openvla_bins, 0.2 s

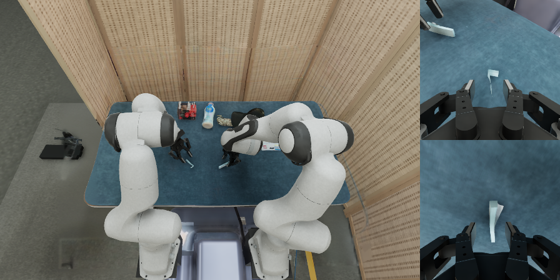R 92 113 1273, -32 64 70, 45 75 -47, 42. L -130 96 1279, 52 79 33, -67 62 -42, 42. Camera 1176, 1 -54 -84

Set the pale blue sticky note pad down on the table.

131 115 109 128 128 128 137 122 110 110 129 128 127 141
